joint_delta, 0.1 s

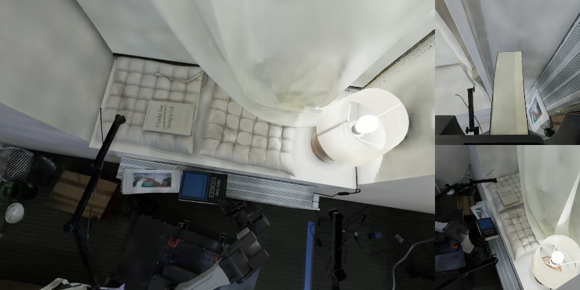R joints -36 157 70 18 -81 26, 364 -53 -47, 63 76 -16, -18 -6 -98, 42. Camera 364 -45 1046, 22 8 -97, 33 -95 0

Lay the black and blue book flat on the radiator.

R509567586422448435459
